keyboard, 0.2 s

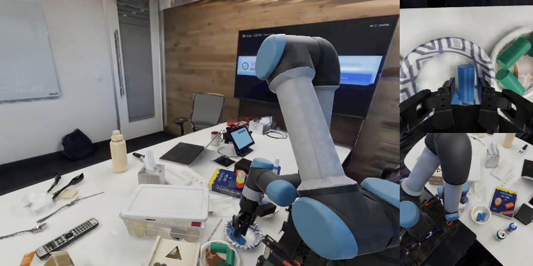R 179 614 581, -21 97 -16, -77 -26 -58, 36. Camera 662, 1 34 94, 100 -3 0

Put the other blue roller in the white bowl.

> f1
